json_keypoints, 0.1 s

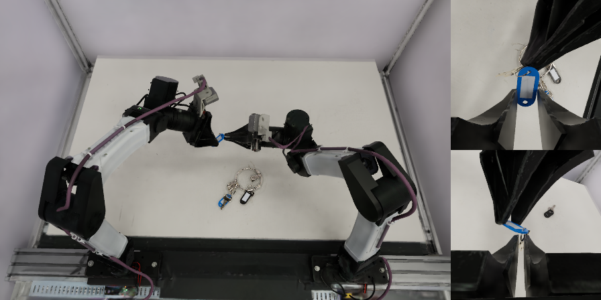R 320 27 176, 7 100 -2, 93 -6 36, 2. L 315 67 173, 17 -83 -53, -85 -39 35, 22. Camera -171 21 956, 50 1 -87, 2 -100 0
{"right": {"points": [311.0, -92.7, 178.5, 309.7, 27.6, 172.0, 330.4, 26.2, 180.0]}, "left": {"points": [295.3, 167.2, 236.5, 297.3, 59.0, 180.5, 333.0, 75.4, 165.9]}}

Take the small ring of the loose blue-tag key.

{"right": {"points": [310.7, -92.3, 179.4, 310.4, 28.0, 173.8, 329.0, 26.7, 181.1]}, "left": {"points": [295.4, 167.2, 237.3, 293.0, 57.0, 183.1, 337.5, 77.4, 164.9]}}
